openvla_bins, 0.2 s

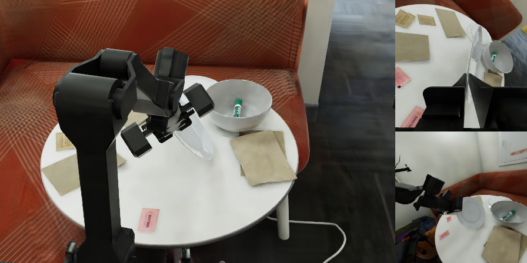R -55 -8 1083, 3 19 98, 84 -54 8, 2. Camera 790, 0 -79 -62

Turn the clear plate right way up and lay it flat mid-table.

124 132 135 129 124 100 0
